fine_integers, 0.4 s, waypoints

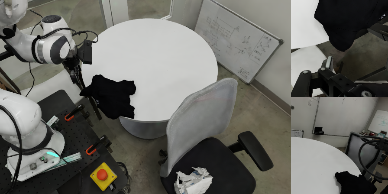R 280 217 178, -1 -1 -100, -52 -85 1, 84. Camera 155 -453 937, 34 41 -85, 76 -65 0
28004,21659,17833,30152,-8458,-56,8440

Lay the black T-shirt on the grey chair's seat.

29867,23617,16442,30233,-8641,-95,8436
